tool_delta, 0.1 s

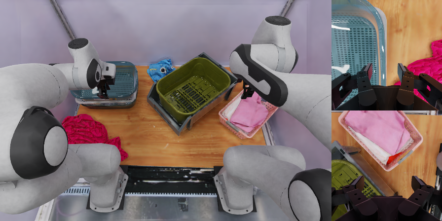R 328 651 487, 2 100 -1, 0 -1 -100, 85. L -311 745 545, 0 100 8, 3 8 -100, 47. Camera 953, -1 86 50, 100 1 0

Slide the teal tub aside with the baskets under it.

L499498502500499500501
